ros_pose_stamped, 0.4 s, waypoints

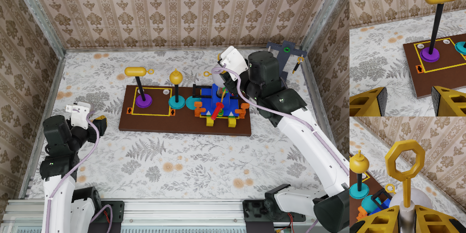R 356 -139 326, 82 38 -44, 55 -75 38, 11. L 266 288 201, 87 -24 -43, -26 -97 1, 44. Camera -171 2 959, 50 3 -87, 0 -100 -3
right_pose: {position: {x: 0.3561, y: -0.1392, z: 0.3257}, orientation: {x: -0.769, y: -0.357, z: -0.530, w: 0.000}}
right_gripper: {position: 0.0111}
left_pose: {position: {x: 0.2657, y: 0.2877, z: 0.2005}, orientation: {x: 0.838, y: -0.109, z: 0.530, w: 0.073}}
left_gripper: {position: 0.0437}

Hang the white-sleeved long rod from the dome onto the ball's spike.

right_pose: {position: {x: 0.4243, y: -0.0632, z: 0.3110}, orientation: {x: -0.753, y: -0.428, z: -0.499, w: 0.029}}
right_gripper: {position: 0.0000}
left_pose: {position: {x: 0.2658, y: 0.2876, z: 0.2006}, orientation: {x: 0.838, y: -0.109, z: 0.530, w: 0.073}}
